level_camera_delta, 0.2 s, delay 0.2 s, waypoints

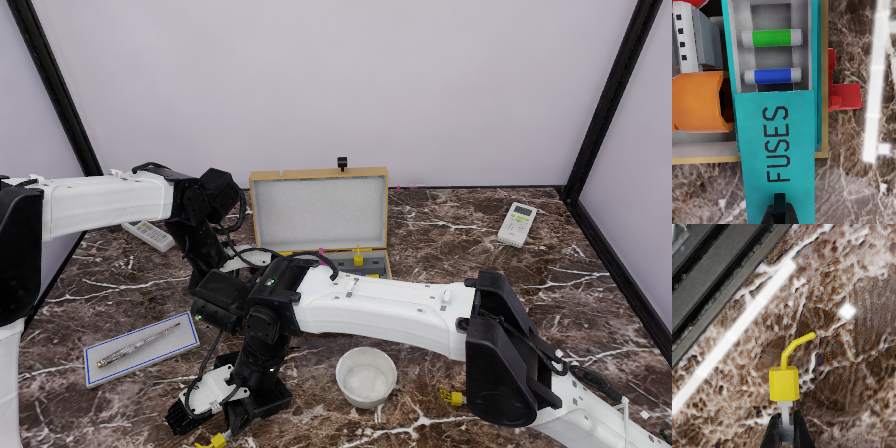R -145 620 301, -35 89 -29, -62 1 78, 7. L -188 609 520, 22 97 1, 5 0 -100, 6. Camera 663, -1 65 76, 100 1 0

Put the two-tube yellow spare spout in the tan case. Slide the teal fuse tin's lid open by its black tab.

R495498499498500502493 L481499500500500505494
